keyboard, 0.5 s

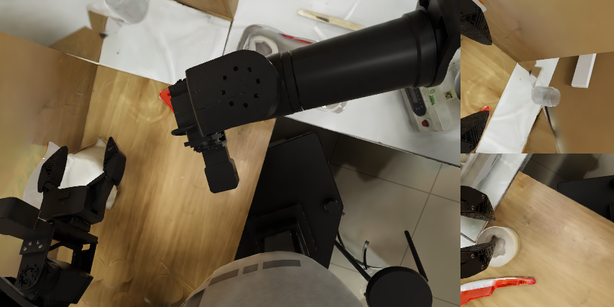R -94 639 12, 0 100 -1, -96 0 -26, 32. L -333 502 -34, -16 60 78, 98 1 19, 92. Camera 700, -12 99 -11, 99 12 0

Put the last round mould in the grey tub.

R> f9 x1
